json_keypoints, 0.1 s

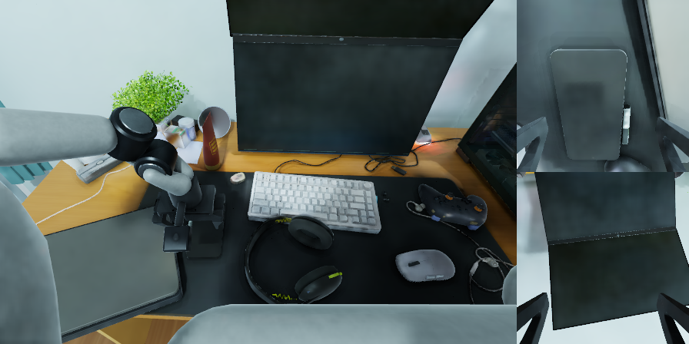R 243 -249 421, 92 14 -36, -10 99 13, 89. L 380 193 66, 2 -1 -100, -2 100 -1, 89. Base. Camera 64 59 533, 72 0 -70, 0 -100 0
{"right": {"points": [132.9, -266.4, 464.5, 248.8, -303.4, 413.7, 238.0, -195.5, 428.1]}, "left": {"points": [377.3, 194.5, 186.5, 378.8, 247.7, 65.9, 381.1, 138.8, 67.1]}, "base": [0.0, 0.0, 0.000]}

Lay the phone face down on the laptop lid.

{"right": {"points": [132.9, -266.4, 464.5, 248.8, -303.4, 413.7, 238.0, -195.6, 428.1]}, "left": {"points": [380.0, 190.0, 183.2, 381.1, 244.4, 63.0, 383.1, 134.8, 63.4]}}
